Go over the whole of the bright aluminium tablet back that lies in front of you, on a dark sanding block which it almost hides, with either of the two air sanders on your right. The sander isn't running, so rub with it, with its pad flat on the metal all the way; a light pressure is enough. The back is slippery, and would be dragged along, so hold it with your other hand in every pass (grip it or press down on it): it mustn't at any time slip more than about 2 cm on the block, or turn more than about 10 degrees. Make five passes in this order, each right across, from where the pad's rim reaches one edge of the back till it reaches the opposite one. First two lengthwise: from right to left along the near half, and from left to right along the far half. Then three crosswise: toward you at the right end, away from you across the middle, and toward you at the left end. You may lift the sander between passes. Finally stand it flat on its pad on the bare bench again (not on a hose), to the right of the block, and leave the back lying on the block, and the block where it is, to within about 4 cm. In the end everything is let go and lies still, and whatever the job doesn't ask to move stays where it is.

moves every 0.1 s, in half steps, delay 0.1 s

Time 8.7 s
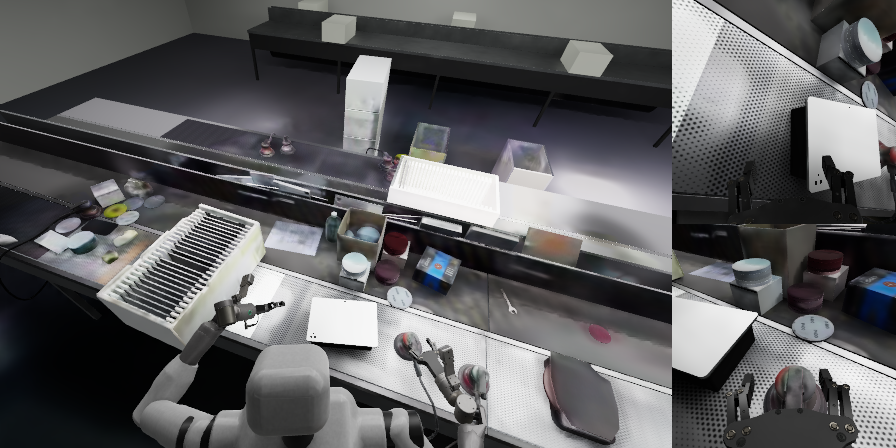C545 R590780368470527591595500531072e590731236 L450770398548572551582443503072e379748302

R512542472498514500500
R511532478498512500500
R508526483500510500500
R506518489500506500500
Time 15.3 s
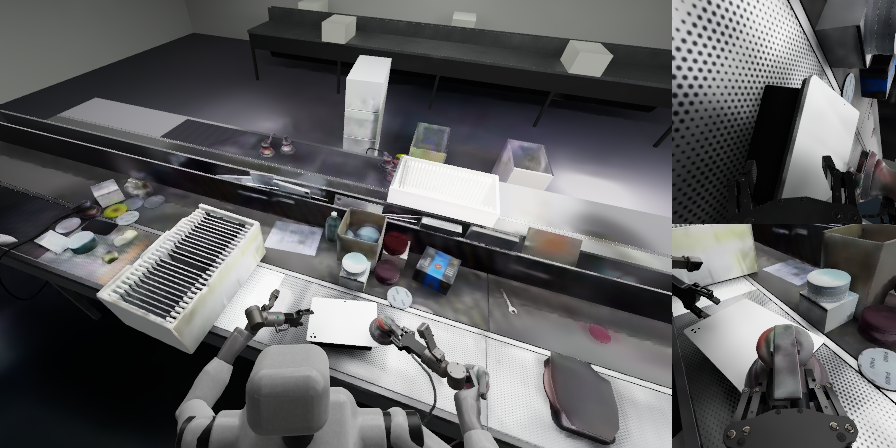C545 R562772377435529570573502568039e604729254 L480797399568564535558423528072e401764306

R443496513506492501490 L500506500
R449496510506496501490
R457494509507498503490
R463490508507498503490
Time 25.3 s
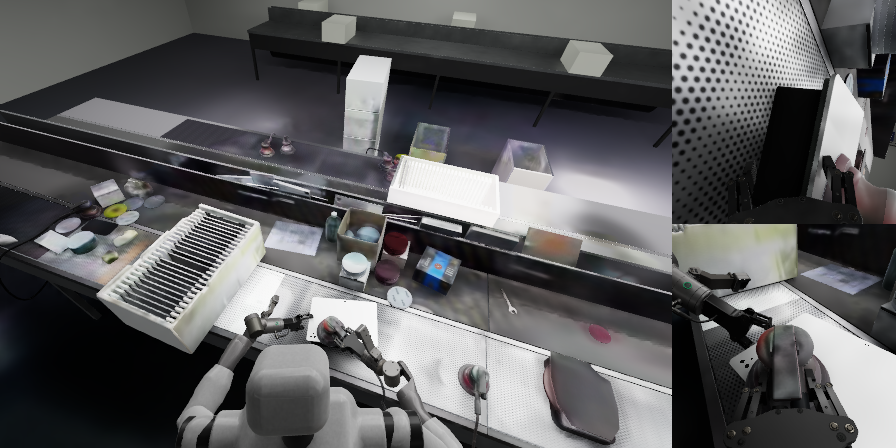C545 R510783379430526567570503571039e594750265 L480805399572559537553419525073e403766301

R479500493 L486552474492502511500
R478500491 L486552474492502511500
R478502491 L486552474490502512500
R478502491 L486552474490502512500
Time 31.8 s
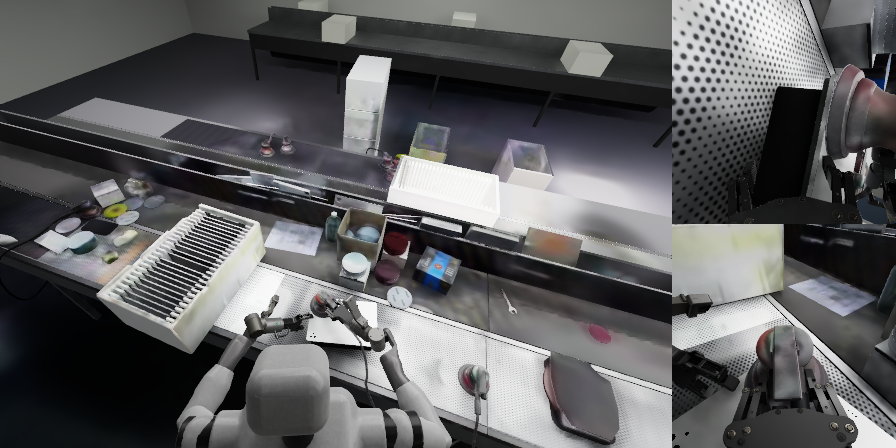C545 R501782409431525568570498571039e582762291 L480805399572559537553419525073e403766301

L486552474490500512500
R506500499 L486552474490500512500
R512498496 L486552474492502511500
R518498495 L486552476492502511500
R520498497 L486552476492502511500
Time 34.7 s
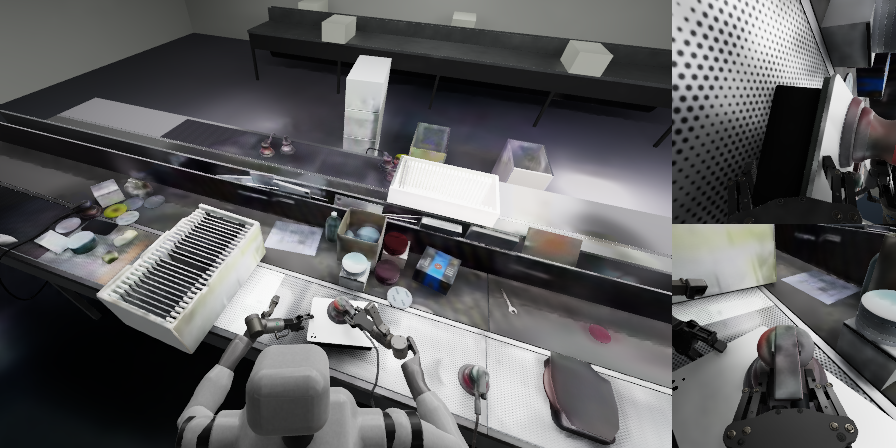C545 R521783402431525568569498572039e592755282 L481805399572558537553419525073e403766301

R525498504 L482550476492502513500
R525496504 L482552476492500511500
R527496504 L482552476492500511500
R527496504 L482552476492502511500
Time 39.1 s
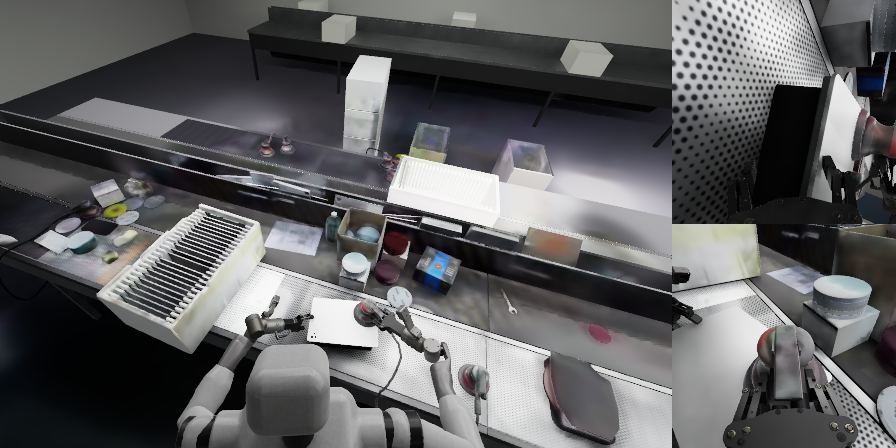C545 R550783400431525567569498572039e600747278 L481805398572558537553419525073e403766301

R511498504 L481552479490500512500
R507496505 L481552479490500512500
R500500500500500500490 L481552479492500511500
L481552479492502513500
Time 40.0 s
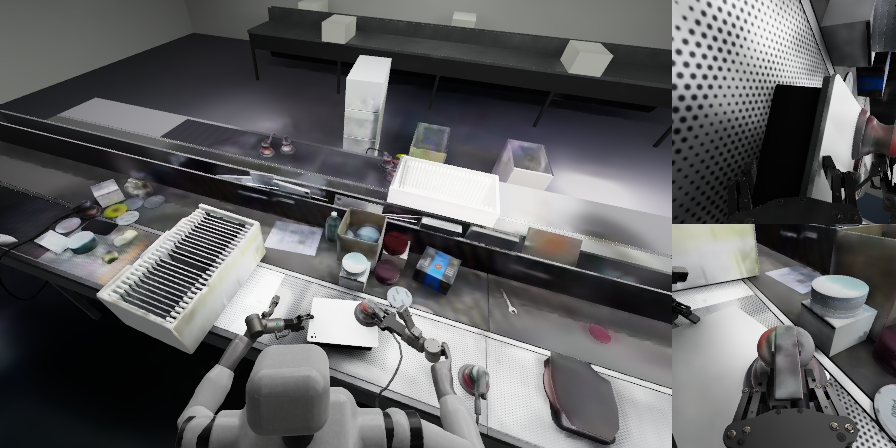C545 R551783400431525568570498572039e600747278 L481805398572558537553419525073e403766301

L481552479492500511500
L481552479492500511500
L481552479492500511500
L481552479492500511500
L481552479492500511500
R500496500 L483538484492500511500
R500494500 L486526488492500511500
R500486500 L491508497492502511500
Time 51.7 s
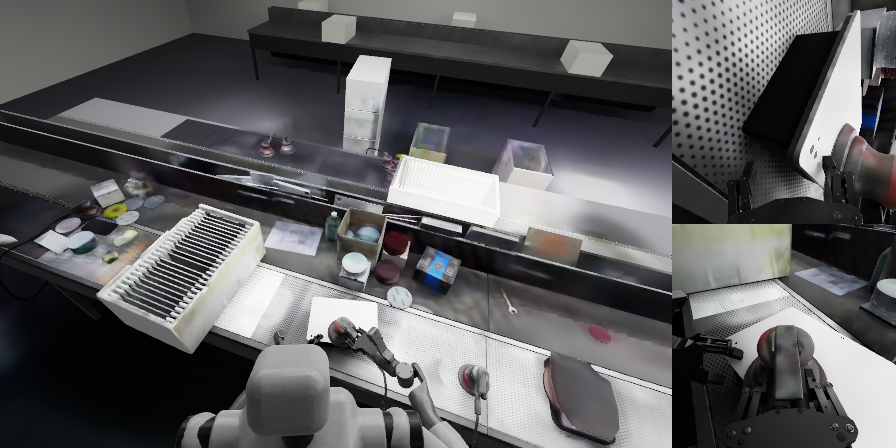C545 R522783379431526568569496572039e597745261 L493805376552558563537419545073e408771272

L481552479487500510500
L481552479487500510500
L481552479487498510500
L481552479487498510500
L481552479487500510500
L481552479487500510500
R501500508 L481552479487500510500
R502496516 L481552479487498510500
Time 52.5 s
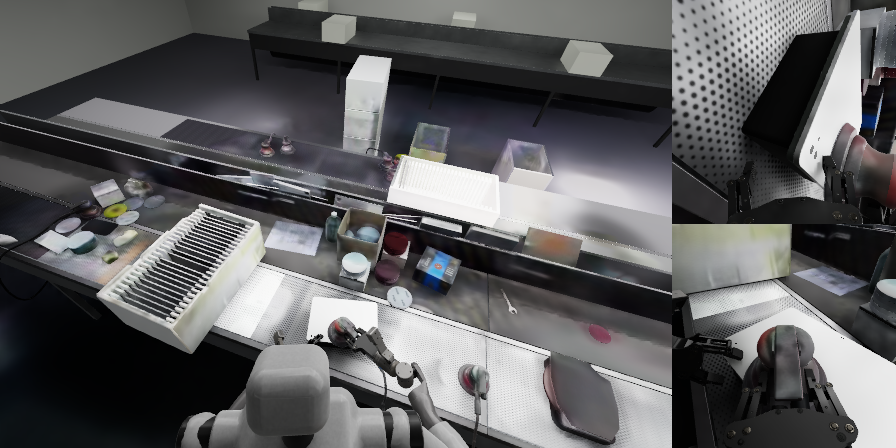C545 R522783379431525568569496572039e597746262 L493805376552558563537419545073e408771272

R503492520 L481552479487498510500
R505490521 L481552479487500508500
R503492520 L481552479487500508500
R503494520 L481552479489498510500
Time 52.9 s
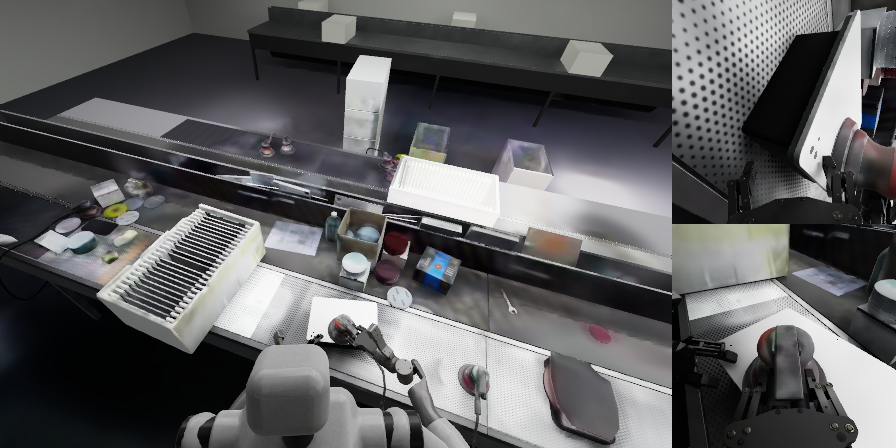C545 R523783382431526568569496572039e596747264 L493805376552558562537419545073e408771272

R501494520 L481552479489498510500
R503494520 L480552477487500510500
R503496518 L480552477487500510500
R503496518 L480552477487500510500
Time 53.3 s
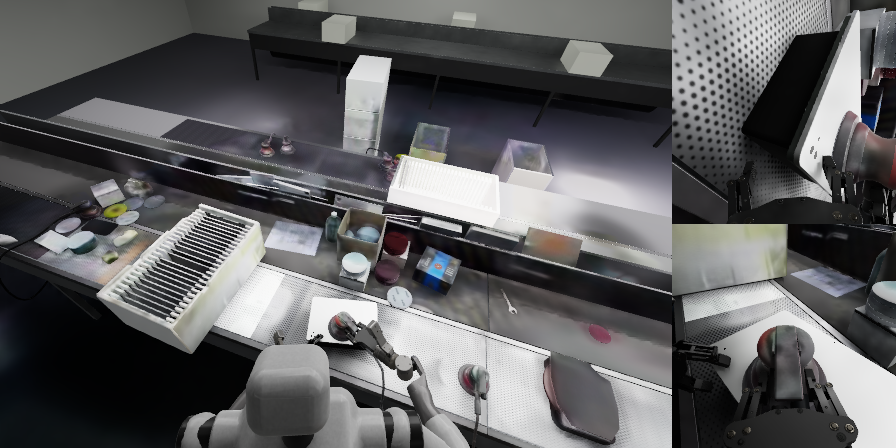C545 R523783385431526568569496572039e596748266 L493805376552558563537419545073e408771272

R503496520 L481552479487500510500
R503498520 L481552479487500510500
R503498520 L480552477487500510500
R503498520 L480552477487498510500
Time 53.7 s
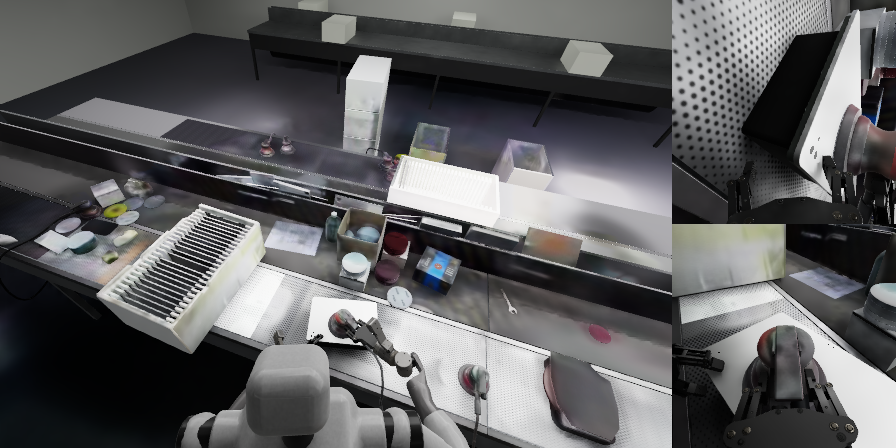C545 R523783388431525567569496572039e595750269 L493805376552558563537419545073e408771272

R505496519 L480552477487498510500
R505496519 L480552477487500510500
R505496521 L480552477487500510500
R503498520 L480552477487500510500
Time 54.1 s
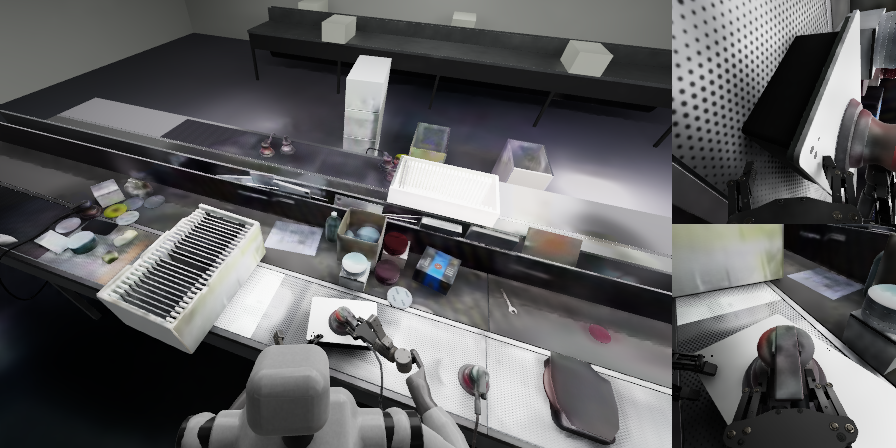C545 R523783391431526567569496572039e595751271 L493805376552558563537419545073e408771272

R505498519 L480552477487500510500
R505498519 L480552477487500510500
R505498519 L480552477487500510500
R505498519 L482552476487500510500
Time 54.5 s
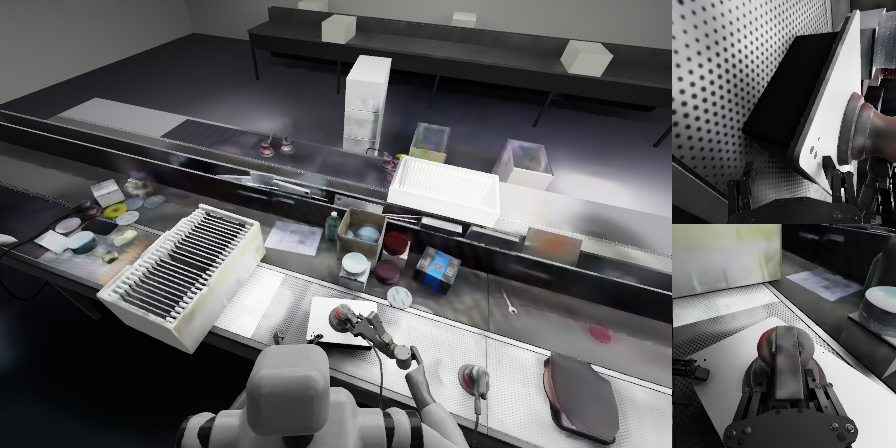C545 R523783394431525567569496572039e594752274 L493805376552558563537419545073e408771272

R505496521 L482552476487500510500
R505496521 L480552477487500510500
R503496520 L480552477487500510500
R503492520 L482552476487500510500
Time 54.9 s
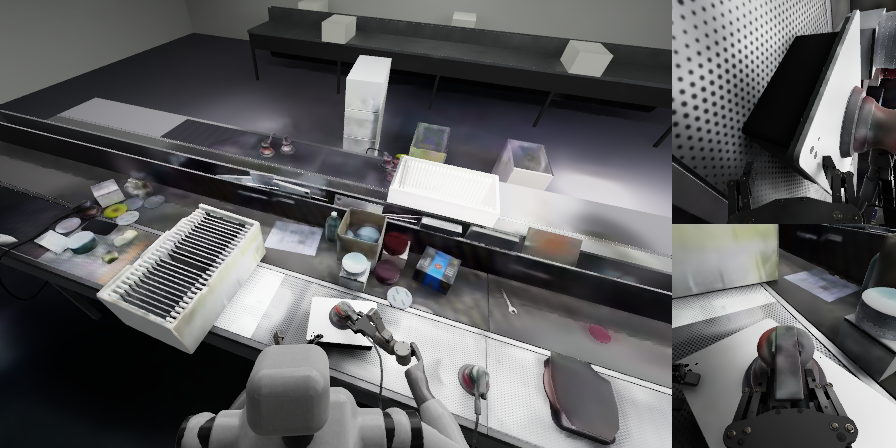C545 R523783397431526568569496572039e594753277 L493805376551558563537419545073e408771272

R504494514 L482552476487500508500
R504494514 L482552476487500508500
R502494514 L482552476487500510500
R502496514 L482552476487500510500
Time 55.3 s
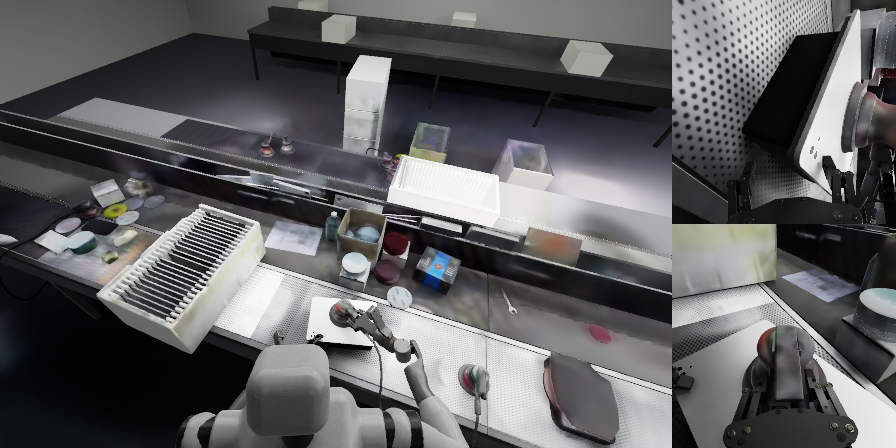C545 R523783399431526567569496572039e593754278 L493805376552558563537419545073e408771272

R502496512 L482552476487500510500
R504496512 L482552476487500510500
R504498514 L482552476487500510500
R504498512 L482552476487500510500
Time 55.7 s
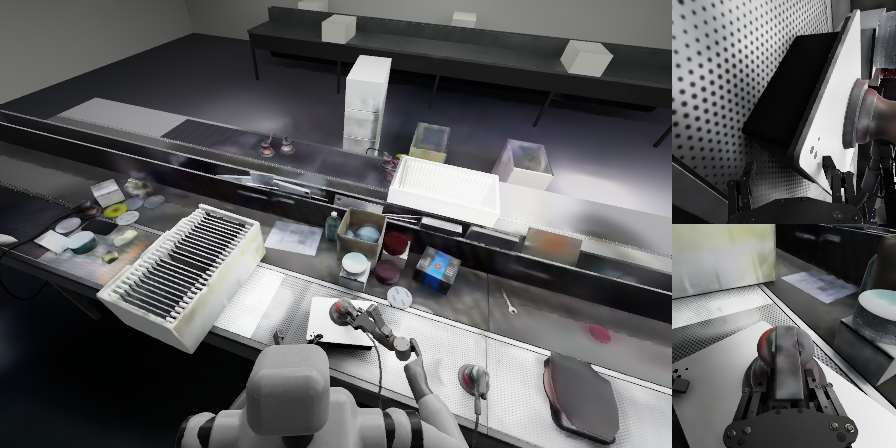C545 R523783401431526567569496572039e593755280 L492805376552558563537419545073e408771272

R504498512 L482552476487500510500
R504498512 L482552476487500510500
R504498514 L482552476487500510500
R506498511 L482552476487500510500
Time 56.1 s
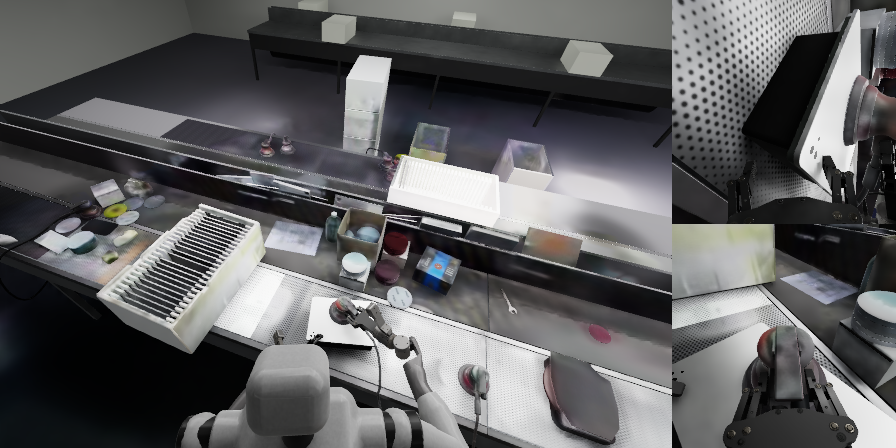C545 R523783403431525567569496572039e592755281 L492805376552558563537419545073e408771272

R506500511 L482552476487500510500
R506500511 L482552476487500510500
R506496513 L482552476487500510500
R506494513 L482552476487500510500
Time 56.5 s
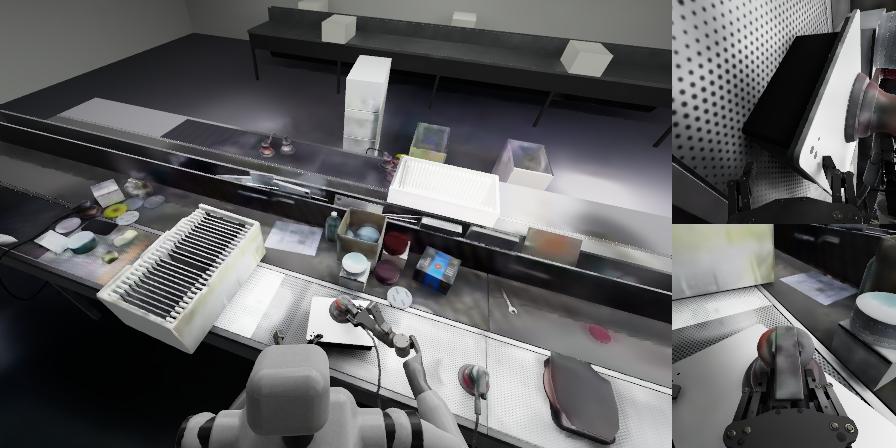C545 R523783404430525567569496573039e592755283 L492805376552558563537419545073e408771272

R506494511 L482552476487500510500
R505494507 L482552476487500510500
R503496506 L482552476487500510500
R503496504 L482552476487500510500
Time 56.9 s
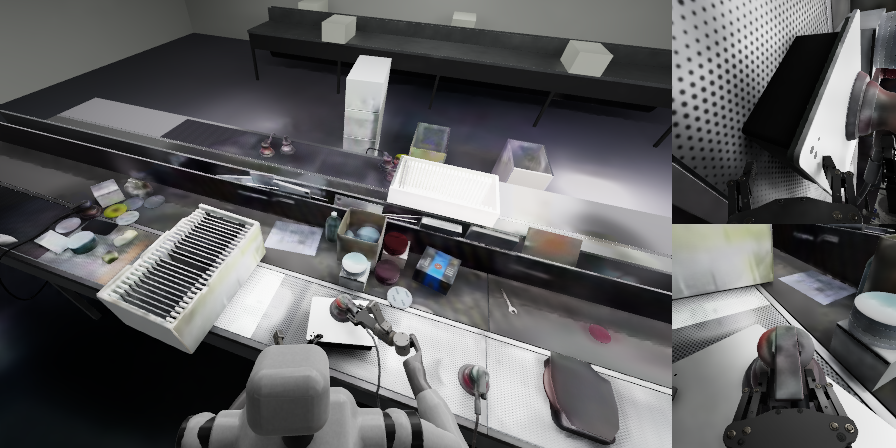C545 R524783405431526567569496572039e592756283 L492805376552558563537419545073e408771272

R500500500 L482552476487500510500
L482552476487500510500
L482552476487500510500
L482552476487500510500
L482552476487500510500
L482552476487500510500
L482552476487500510500
L482552476487500510500
L482552476487500510500
L482552476487500510500
L482552476487500510500
L482552476487500510500
L482552476487500510500
L482552476487500510500
R500494500 L485540482487500510500
R500488500 L488526488487500510500
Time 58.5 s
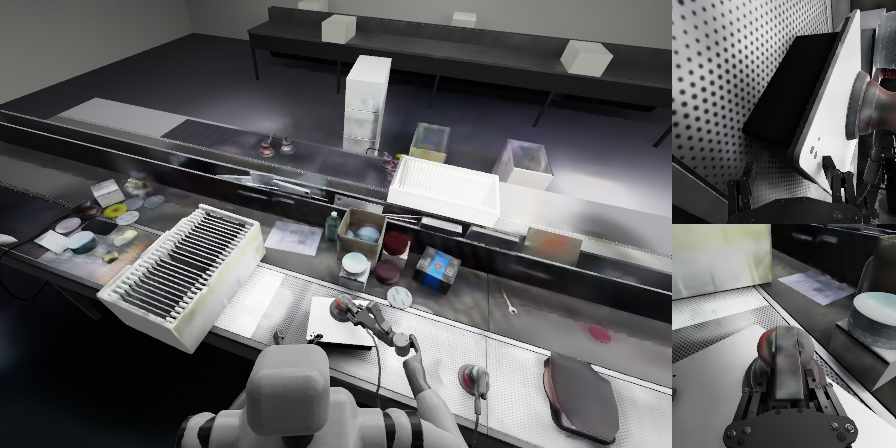C545 R524783405431525568569496572039e592756283 L492805376552559563537419545073e408771273

R498474500 L495508495489498508500
R498460500 L501490504493498505500
R482454503504500499490 L480480501497504505500
R466460505 L459472498498508502500
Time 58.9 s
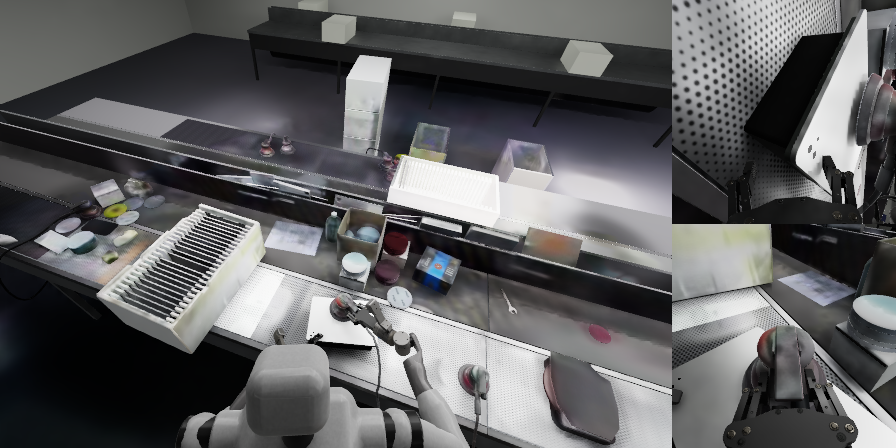C545 R523779405432527568570495571039e592755283 L491803375550564558541423549073e407771275

R446470504 L446480504500520500500
R436474506 L447490508502530500500
R432482504 L448510516503520504500
R432486504 L462522514502510502500
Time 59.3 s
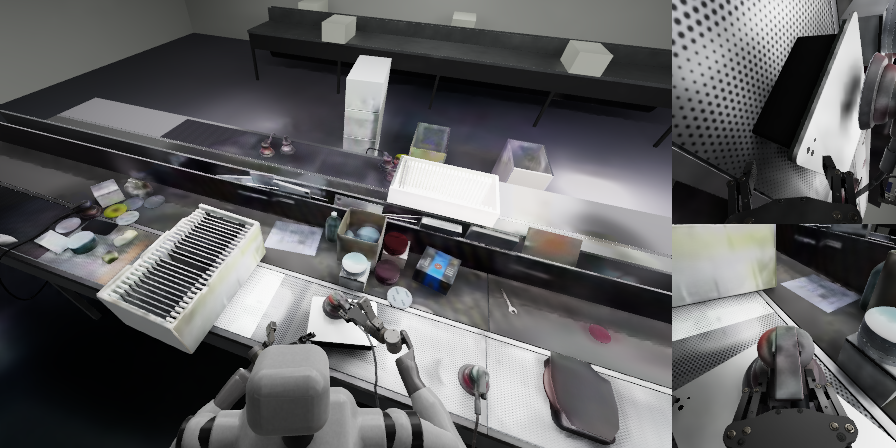C545 R514777405432527568570495571039e589757285 L483801376558564550548423543073e399768277

R440494503 L480524503
R446496504 L488524500
R466506505 L495522495
R482514503 L493524491
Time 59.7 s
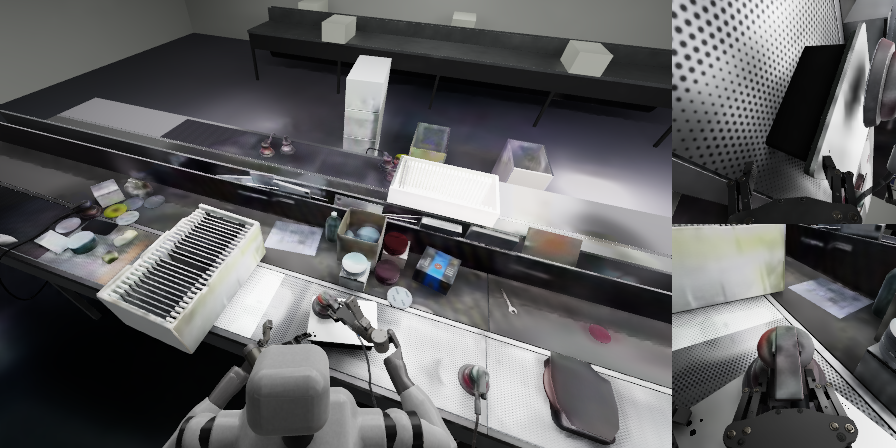C545 R503778406432527568570495572039e584761288 L479804377560563550549422540073e396766278

R492512503 L488530488
R494508503 L486536486495500505500
R496504503 L483542482495500505500
R496502501 L481548481495500507500
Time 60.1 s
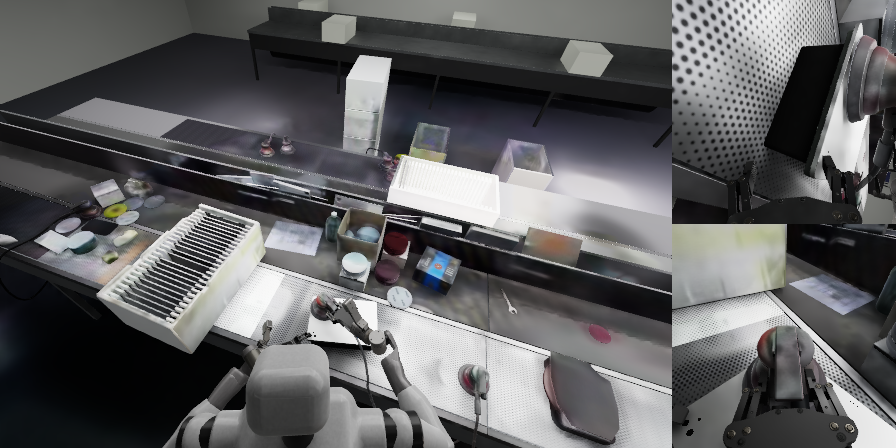C545 R502782406432527568570495571039e583762288 L480804378561560551547420538073e395766277

R494498501 L479552479491500507500
R496500501 L476556477489500510500
L476556477489500510500
R496498499 L476554477489500510500
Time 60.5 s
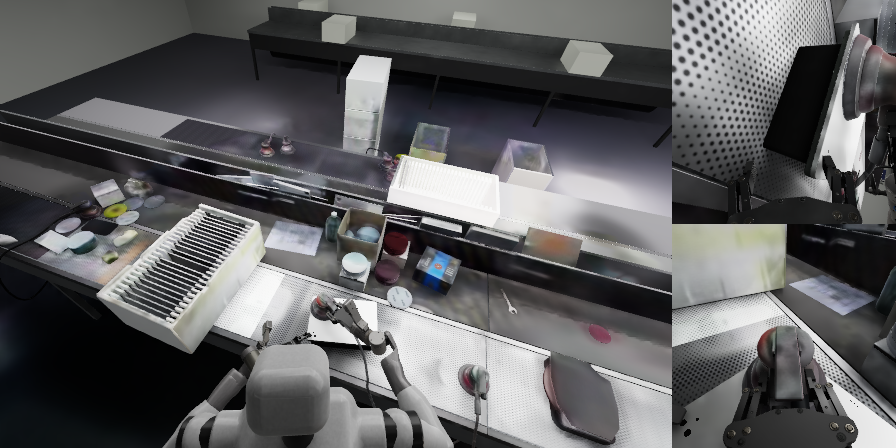C545 R502782406432526568570494571039e582762288 L480805378563558552546419536073e395766276

R496498499 L476554477490500512500
L476554477490500512500
L476554477488500512500
L476554477488498512500
L476554477488498512500
L476554477488500512500
L476554477488500512500
R499500494 L476554477488500512500
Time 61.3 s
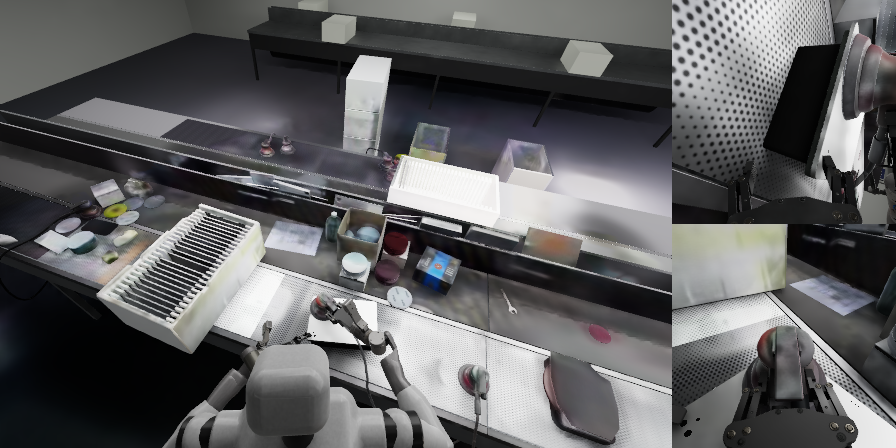C545 R502782406432526568570494572039e582762288 L480805378563558552545418536073e395766276

R498500486 L476554477488500512500
R499500482 L476554477490500512500
R504500483 L476554477490500512500
R504500483 L476554477488498512500
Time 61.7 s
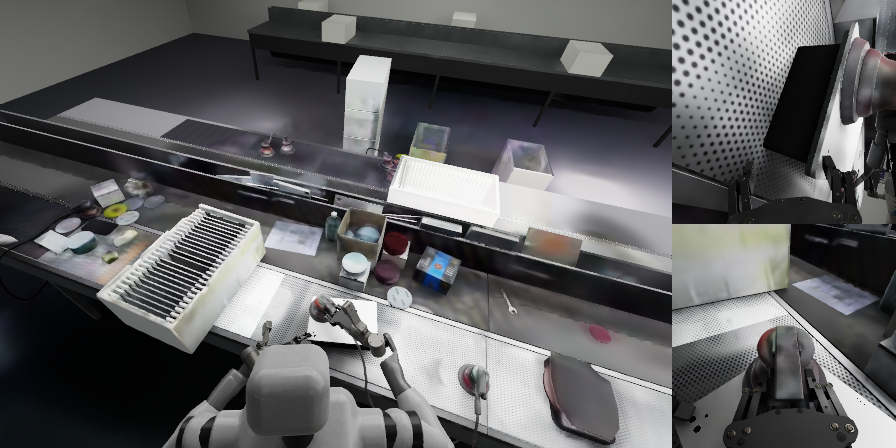C545 R501783403431526568569495572039e583762286 L480805378563558552546418536073e395766276

R504502483 L476554477488498512500
R504502483 L476554477488498512500
R504502483 L476554477488498512500
R504502483 L476554477488500512500
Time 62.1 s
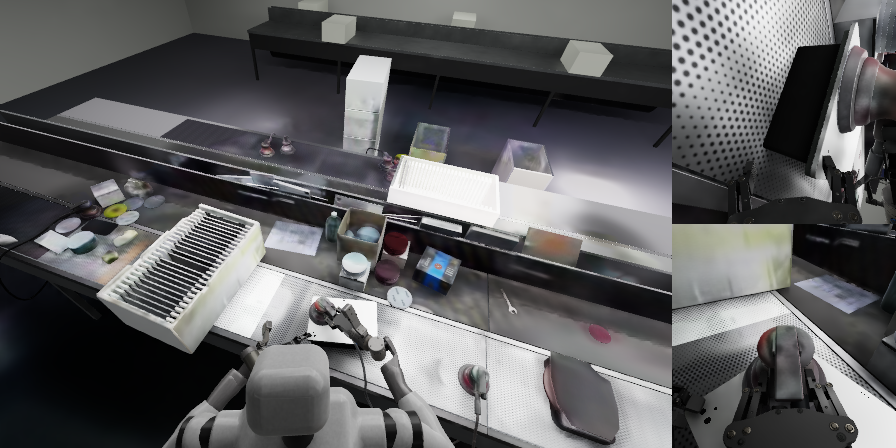C545 R501783400431525568569495572039e584762283 L480805378563558552546419536073e395766276

R504502483 L476554477488500512500
R504502483 L476554477488498512500
R503502481 L476554477488498512500
R503502481 L476554477488500512500
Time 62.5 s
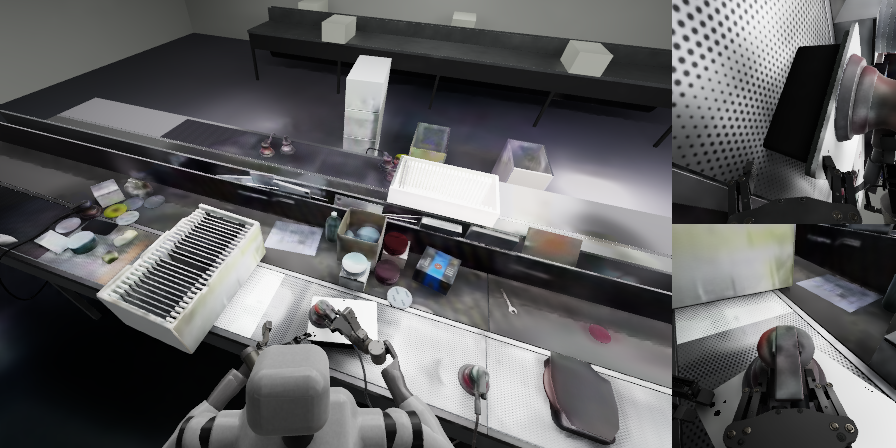C545 R501783397431525568569495572039e584761281 L480805378563558552546419536073e395766276

R504502483 L476554477490500512500
R504504483 L476554477490500512500
R504504483 L476554477488498512500
R503504481 L476554477488498512500
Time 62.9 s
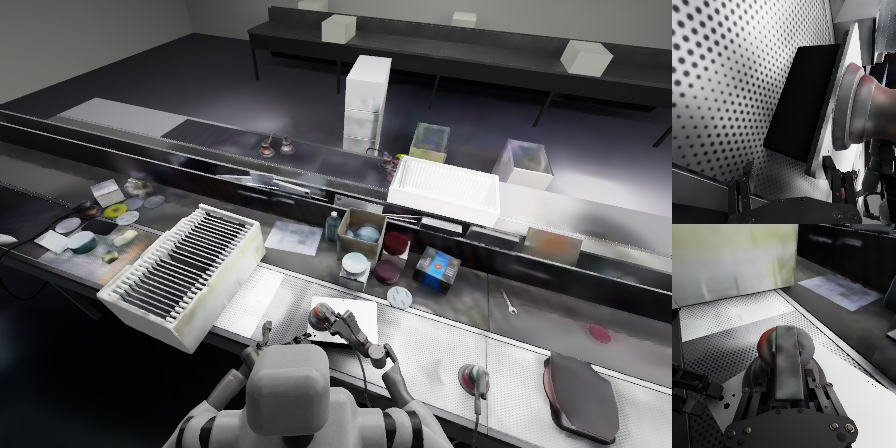C545 R501783394431525568569495572039e585760278 L479805378563558552546418536073e395766276

R503504481 L476554477488498512500
R503504481 L476554477488498512500
R503506481 L476554477488500512500
R506506483 L476554477488500512500
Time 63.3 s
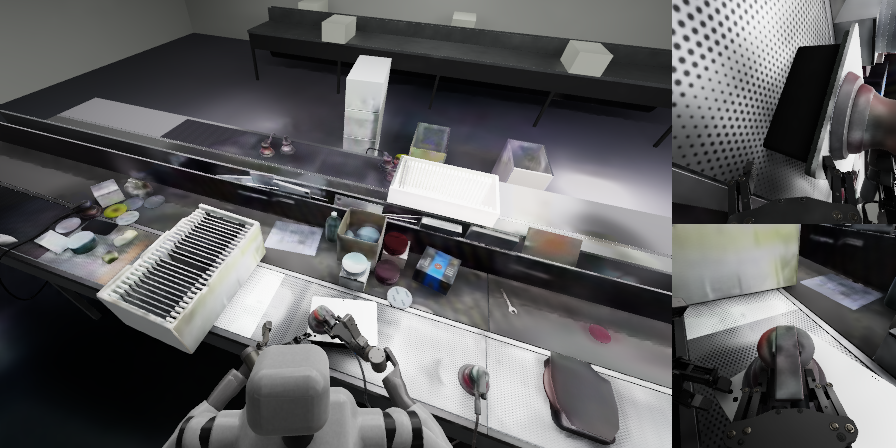C545 R501783390431525568569494572039e586759275 L479805378563558552546419536073e395766276

R508506485 L476554477488498512500
R510506484 L476554477488498512500
R510506484 L476554477488500512500
R512506484 L477554479488500512500
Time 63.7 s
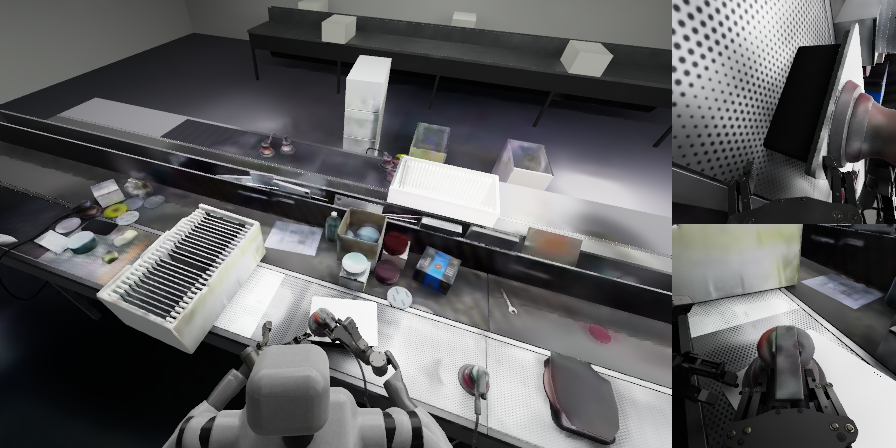C545 R501783387431525568569494572039e587758273 L479805378563558552546419536073e395766276

R512506486 L477554479490498512500
R509506491 L477554479490498512500
R507506491 L476554477487498510500
R509508491 L476554477488498512500
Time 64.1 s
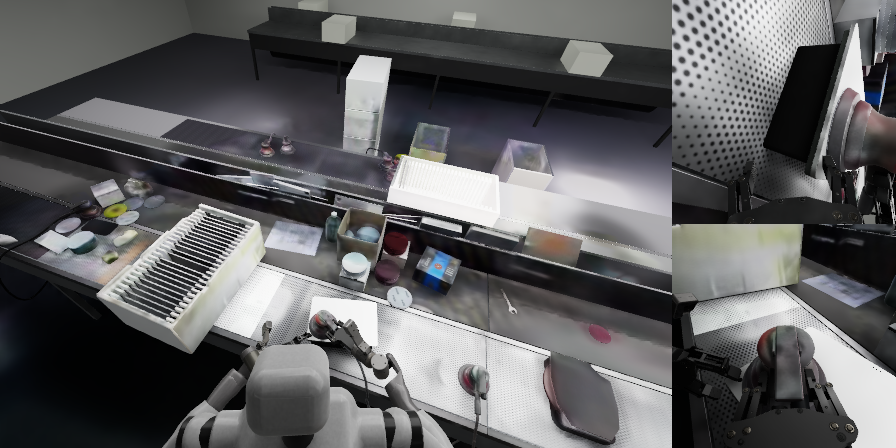C545 R502783386431525568569494572039e588757271 L480805378563558552546418536073e395766276

R509508491 L477554479488500512500
R509506491 L477554479488500512500
R509506491 L477554479490500512500
R509506491 L477554479490498512500
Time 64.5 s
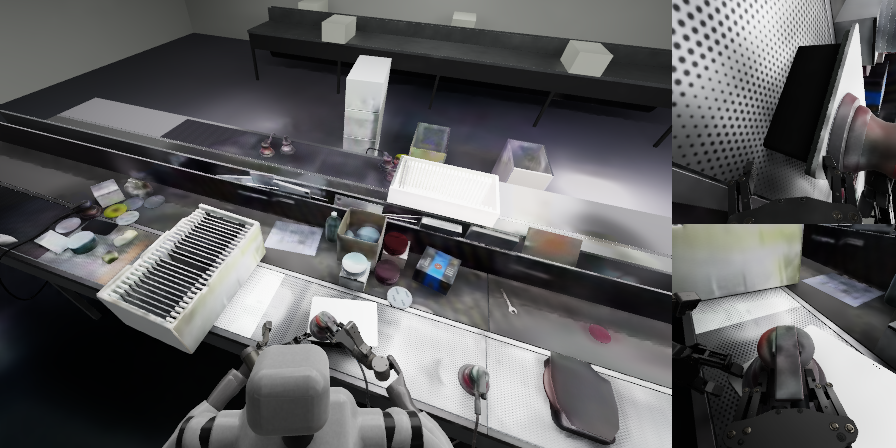C545 R503783384431525568569494572039e589756269 L480805378563558552546419536073e395766276

R507506493 L477554479488498512500
R507508493 L476554477488498512500
R509508491 L477554479488498512500
R509508491 L477554479488498512500
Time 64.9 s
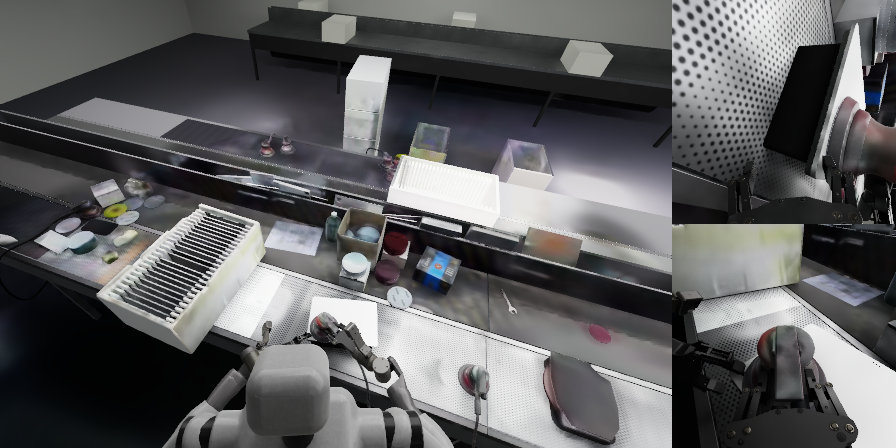C545 R504782383431525568569494572039e589755268 L480805378563558552546418536073e395766276

R509504493 L477554479488498512500
R509500493 L477554479488498512500
R507502491 L477554479490498512500
R507502491 L477554479490498512500
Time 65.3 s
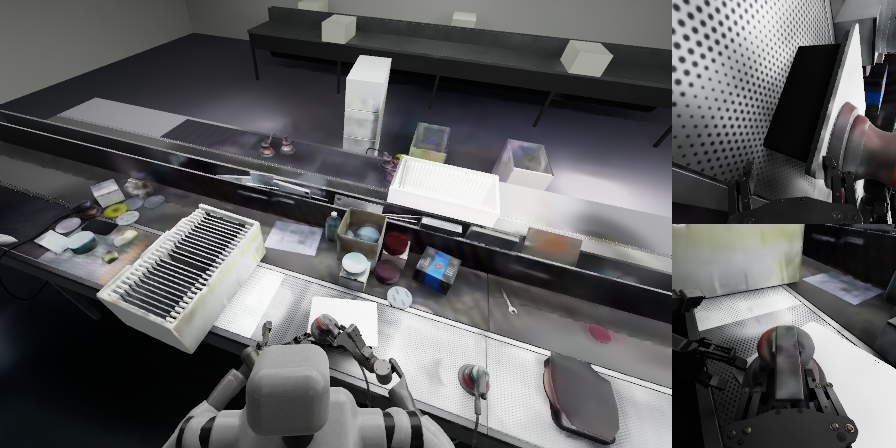C545 R504783381431525568569495572039e590754267 L480805378563558552546419536073e395766276

R507502493 L477554479488498512500
R506502497 L477554479488500512500
R504502499 L477554479488500512500
R504504499 L477554479488498512500
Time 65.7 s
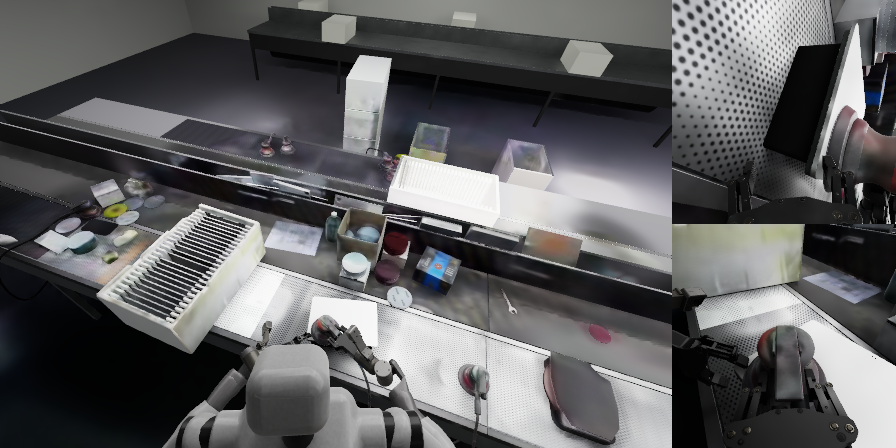C545 R505783380431525568569495572039e591754266 L480805378563558552546419536073e395766276

R504504499 L477554479488498512500
R500500500 L477554479490498512500
L477554479490498512500
L476554477488498512500
L476554477488498512500
L477554479488498512500
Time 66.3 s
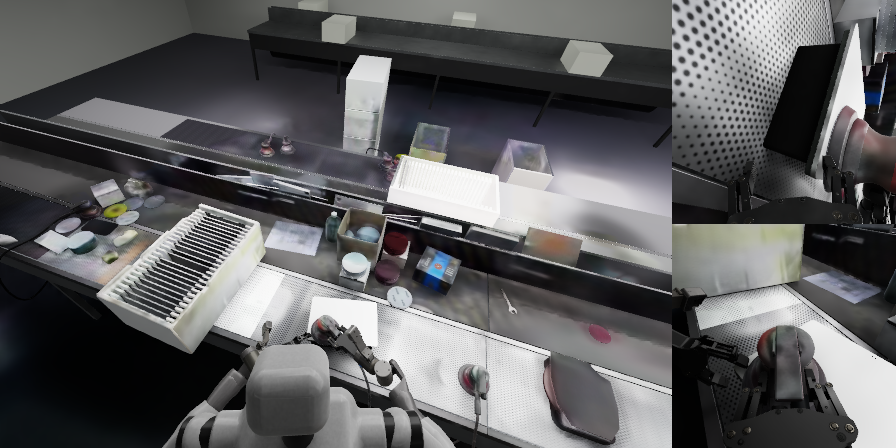C545 R505783380431525568569495572039e591754266 L480805378563558552546418536073e395766276

L477554479488500512500
L477554479488500512500
L477554479490498512500
L477554479490498512500
L476554477488498512500
L476554477488498512500
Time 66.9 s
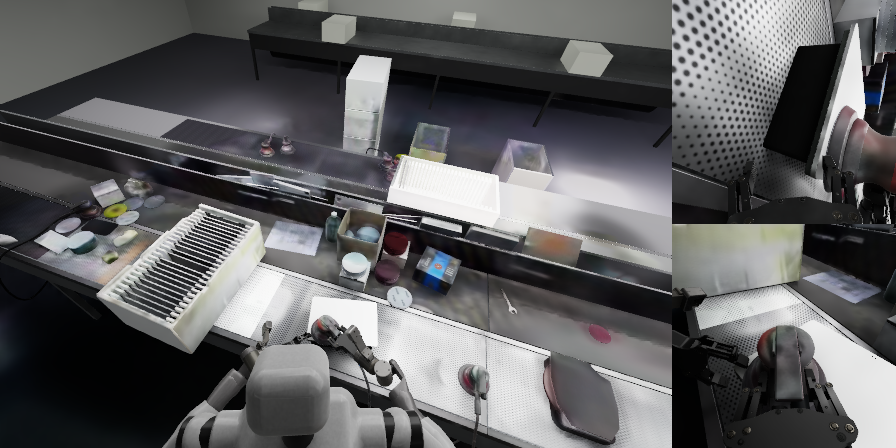C545 R505783380431525568569495572039e591753266 L480805378563558552546418536073e395766276

L477554479488498512500
R502492500 L481540483488500512500
R502484500498500502490 L486528488488500512500
R506466501497500505490 L491508495489498510500
R507450503499500506490 L499490504493498507500
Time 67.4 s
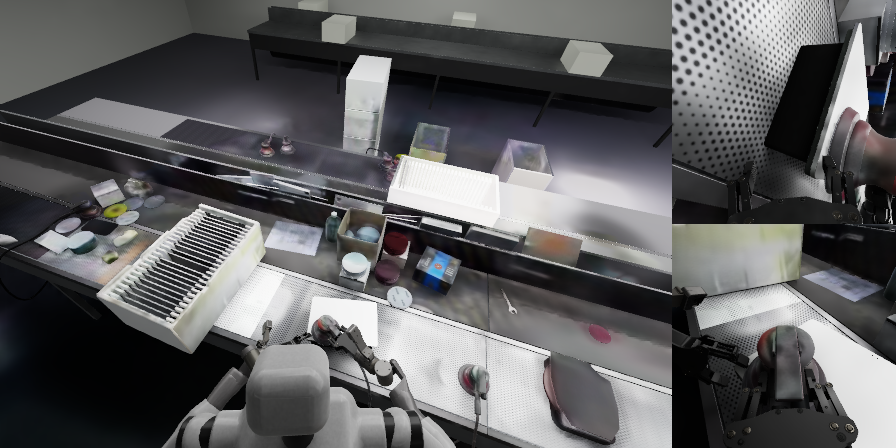C545 R505782380432527568570496572039e591753266 L479804377562561550547421538073e395766277

R525442504501500506490 L488476498497500507500
R547450505499500504490 L476462491
R580466508 L461446496507508505500
R600476509 L447440498513514508500
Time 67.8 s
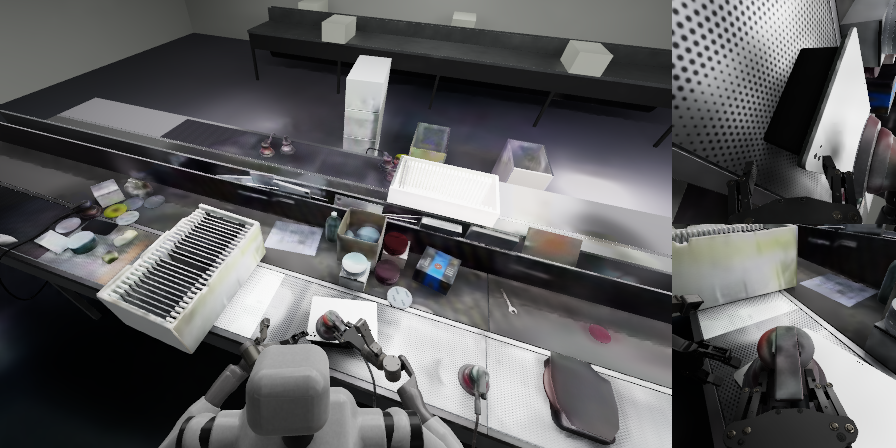C545 R512772381431525567570500572039e595749264 L476799376560564548551424539073e393764279

R619488512 L439434509518518513500
R627494511 L439434511521522517500
R629496509500504500490 L444438515520520515500
R627494509 L449446514518518513500
